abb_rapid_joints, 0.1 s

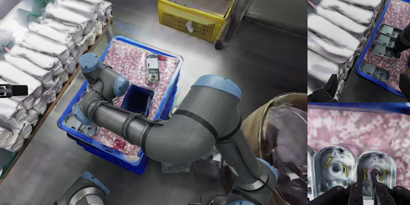R joints -37 -130 -81 -59 90 161, 533 182 39, 0 0 -100, -95 32 0, 13. L joints -45 -54 -110 -85 70 41, 374 367 438, 48 1 -87, 0 -100 -1, 88. Camera 66 -24 979, 42 -3 -91, -5 -100 1
T_ROB_R: MoveAbsJ [-37.1,-130.2,-80.9,-59.4,89.9,160.7], vmax, fine, tool0;
T_ROB_R: g_MoveTo 13.3;
T_ROB_L: MoveAbsJ [-44.9,-53.6,-109.9,-84.8,70.3,40.9], vmax, fine, tool0;
T_ROB_L: g_MoveTo 87.6;

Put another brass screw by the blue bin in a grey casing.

T_ROB_R: MoveAbsJ [-37.0,-127.4,-80.0,-63.8,89.4,159.5], vmax, fine, tool0;
T_ROB_R: g_MoveTo 19.1;
